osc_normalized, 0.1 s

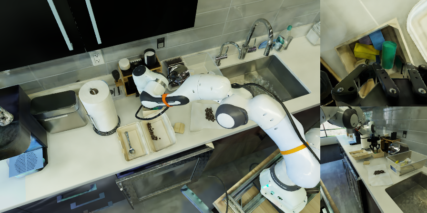R 731 234 60, -2 -17 -99, -58 81 -12, 38. Camera 74 634 1188, 46 -32 -83, -58 -82 0

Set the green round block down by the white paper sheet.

[0.001, 0.002, 0.000, 0.000, 0.000, 0.000, 0.13]
